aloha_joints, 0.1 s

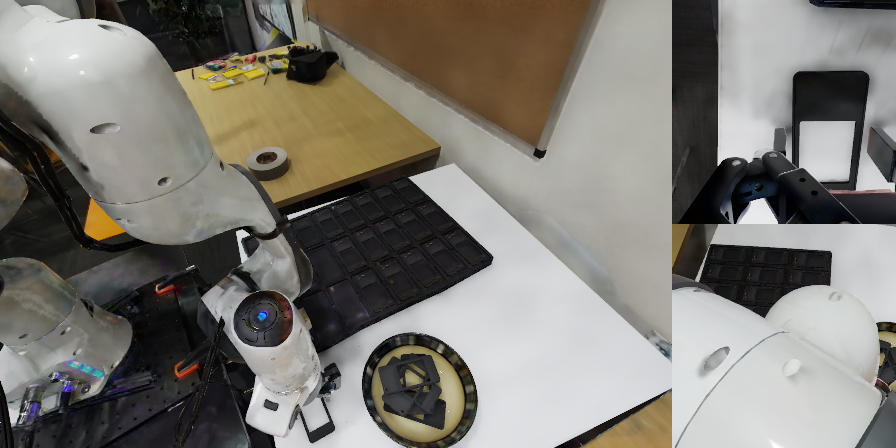R joints -35 37 0 -143 38 181 22, 303 -275 13, 0 0 -100, 99 -11 0, 63. Camera 304 -496 696, 31 63 -71, 85 -52 -10
[-0.612, 0.642, 0.008, -2.504, 0.669, 3.162, 0.387, 0.72]

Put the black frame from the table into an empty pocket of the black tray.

[-0.615, 0.650, 0.011, -2.497, 0.670, 3.164, 0.392, 0.40]
